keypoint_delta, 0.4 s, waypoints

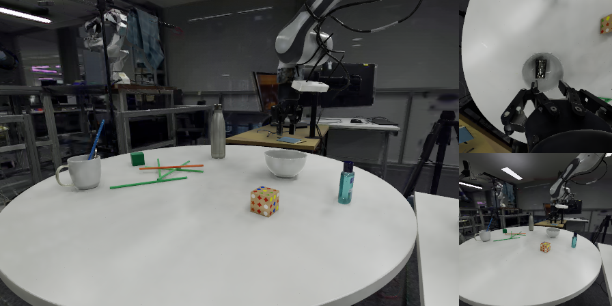R 200 125 862, -2 100 -1, -83 -2 -55, 57. Camera 285, 0 23 97, 100 0 0

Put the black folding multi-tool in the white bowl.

R502495502501499499508502504
